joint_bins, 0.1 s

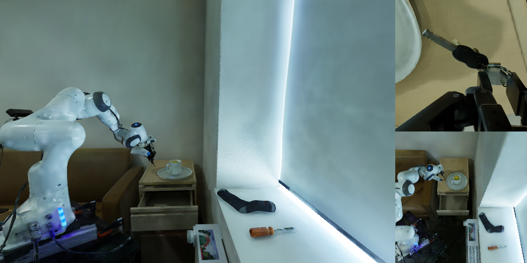R joints 45 58 -20 -84 48 169 -24, 745 358 441, 50 23 -83, -30 95 8, 22. Camera -210 -839 844, 79 60 -13, 61 -79 -1

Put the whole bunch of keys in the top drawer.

132 121 121 117 131 121 142 1
